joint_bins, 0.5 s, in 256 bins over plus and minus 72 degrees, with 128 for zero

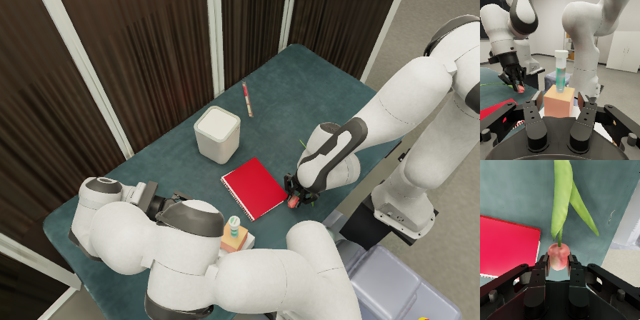R joints 8 1 48 -163 77 169 19, 228 27 64, -3 30 -95, -99 -12 -1, 25. L joints 61 48 -43 -99 1 59 104, 347 347 201, -81 -56 -18, -57 82 1, 56. Camera 1 499 1107, 39 -36 -85, -68 -74 0

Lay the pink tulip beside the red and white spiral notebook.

137 145 133 139 169 149 111 0 128 128 128 128 128 128 128 168
